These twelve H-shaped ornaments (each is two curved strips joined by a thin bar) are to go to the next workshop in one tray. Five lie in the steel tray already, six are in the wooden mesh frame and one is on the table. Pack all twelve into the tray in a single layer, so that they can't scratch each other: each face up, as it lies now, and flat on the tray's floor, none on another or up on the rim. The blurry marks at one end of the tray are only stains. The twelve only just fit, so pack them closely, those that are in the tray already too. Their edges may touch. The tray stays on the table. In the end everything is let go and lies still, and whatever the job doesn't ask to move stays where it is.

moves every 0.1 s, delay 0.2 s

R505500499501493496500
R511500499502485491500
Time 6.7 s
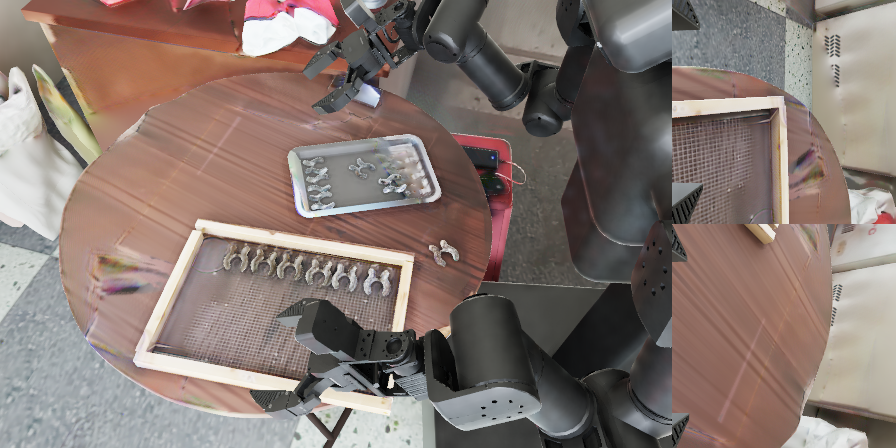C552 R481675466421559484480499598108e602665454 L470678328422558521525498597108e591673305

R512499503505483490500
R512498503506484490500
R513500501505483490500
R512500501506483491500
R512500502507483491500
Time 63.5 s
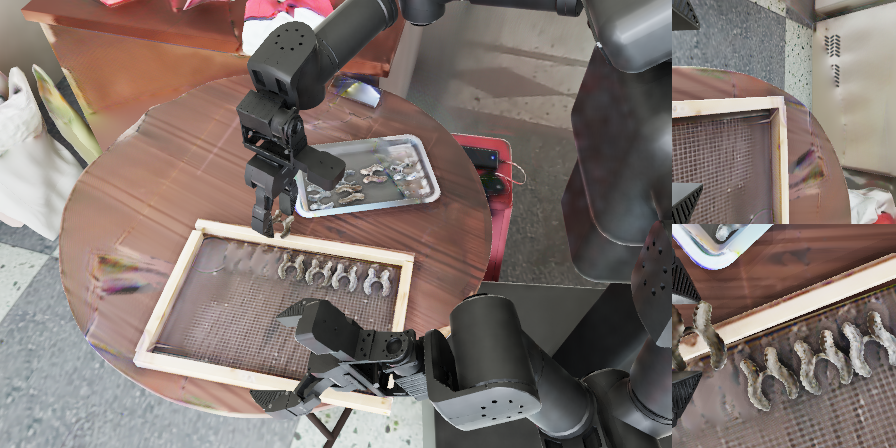C552 R473696403496600503447501415054e535611461 L470678328422558521525498597108e591673305

R518497529499513500490
R518498531500513500490
R519498530500513499490
R519500530499513500490
R518501530499513500490
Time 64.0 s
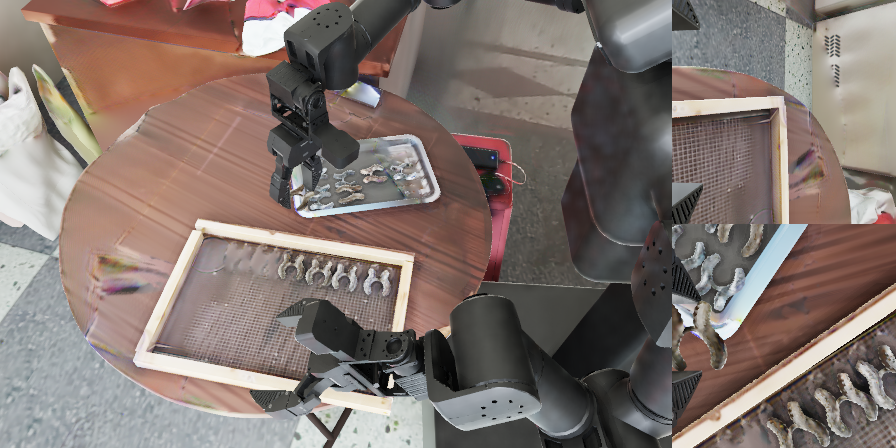C552 R482695420497600504426501433054e547612478 L470678328422558521525498597108e591673305

R519502531500513500490
R518502530500513500490
R518504529500513500490
R518506529499514500490
R518507529499513499490
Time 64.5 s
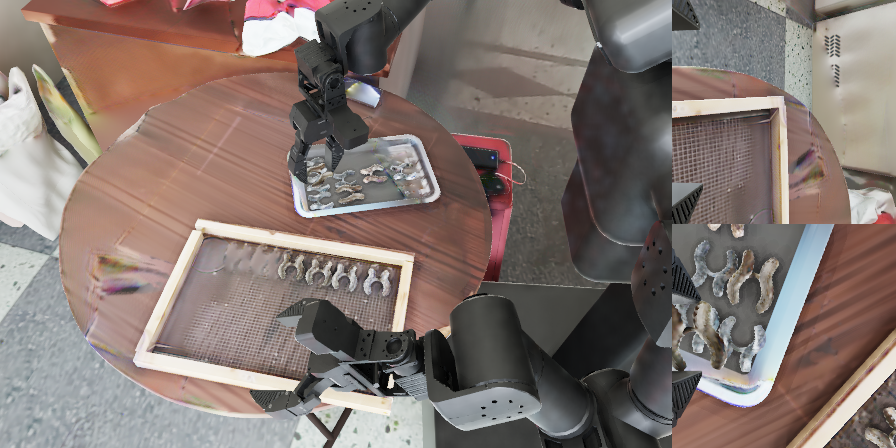C552 R490697435498600504413500450054e557612489 L470678328422558521525498597108e591673305

R517507529500512499490
R510504517500508500490
R509503513500507500490
R509504513499507500490
R509504514500506500490
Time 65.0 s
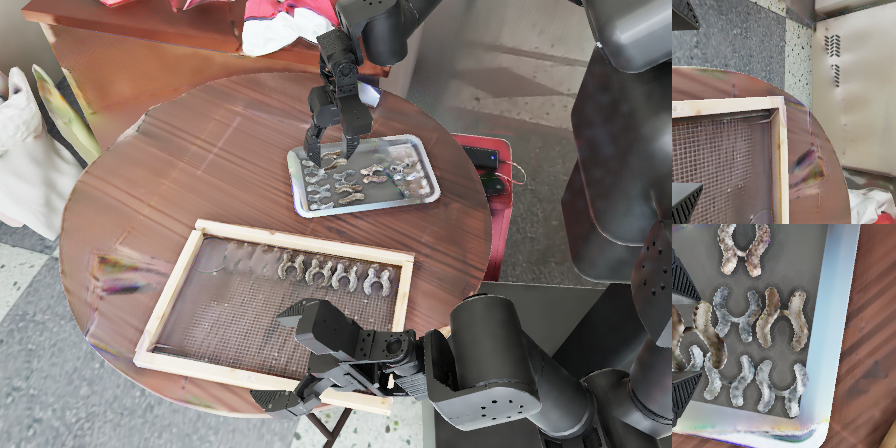C552 R498700448499600505405500468054e567611495 L470678328422558521525498597108e591673305

R507503511500505500490
R505503508500504500490
R504503508500504500490
R503502505
R503501504499503500490
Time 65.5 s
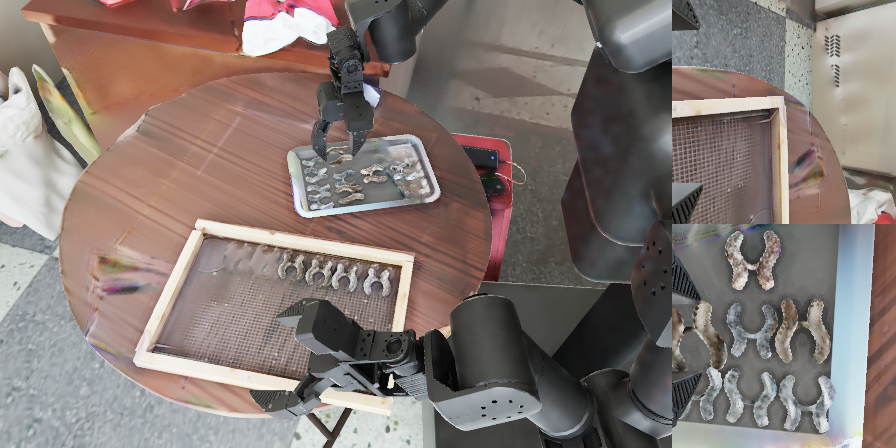C552 R501702454499600505403500477054e571610497 L470678328422558521525498597108e591673305

R503502504499503500490
R503502505
R503502503500502500490
R502502502500503500490e503505500
hold
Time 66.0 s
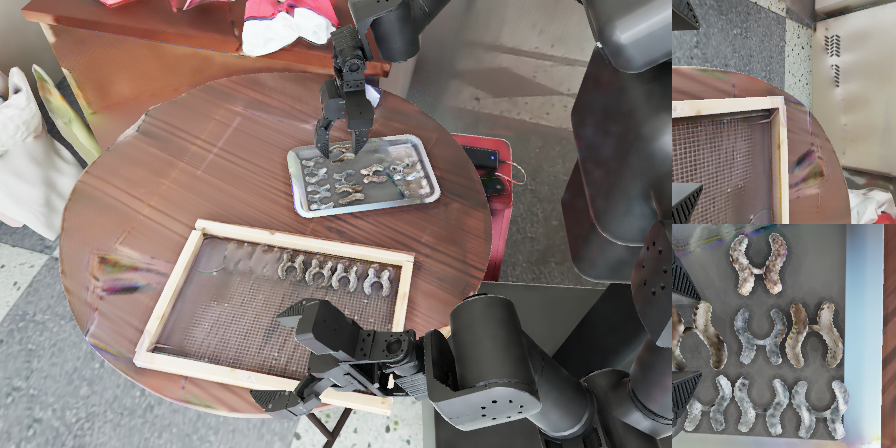C552 R502703456499600505402500481054e573610498 L470678328422558521525498597108e591673305

hold
hold
hold
hold
hold
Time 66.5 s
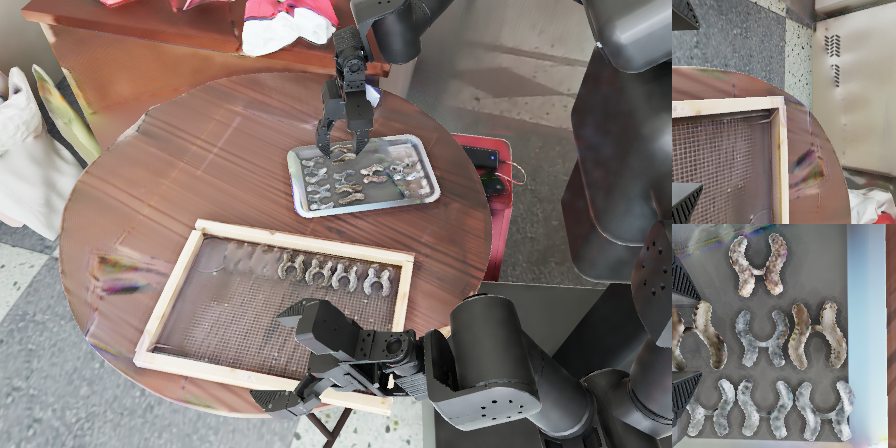C552 R503704457499600504401500483054e574611498 L470678328422558521525498597108e591673305

hold
R500503500500499500490
R499506499500498500490
R499507500500498500490
R500508501
R500508501
R501509500
R501509501
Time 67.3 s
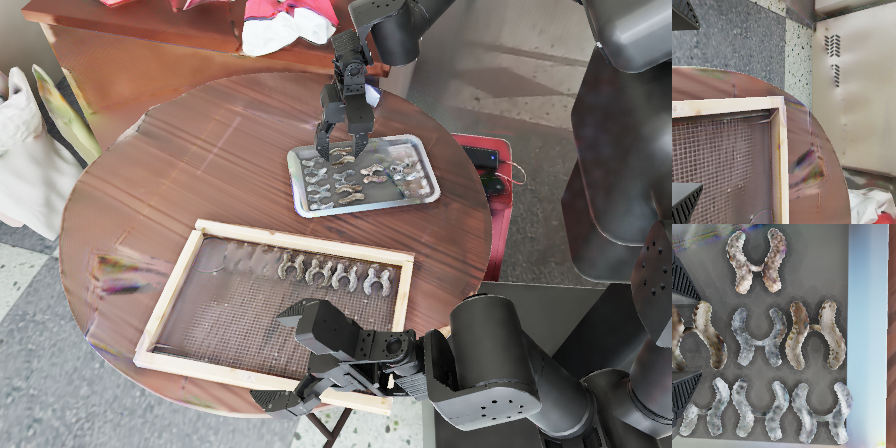C552 R502706456499600504402500481054e573612498 L470678328422558521525498597108e591673305

R501508501
R500505501
R500502501
hold
hold
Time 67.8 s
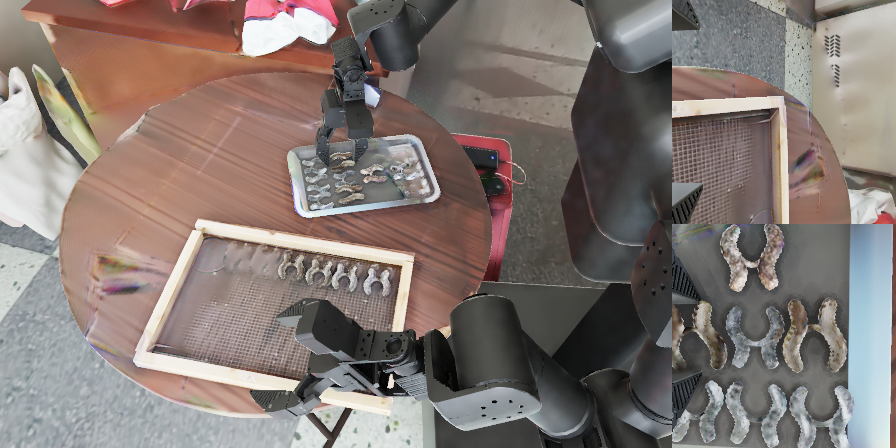C552 R502709456499600504402500481054e573613497 L470678328422558521525498597108e591673305

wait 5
R500500500500500500514
R500500500500500500506
hold
hold
hold
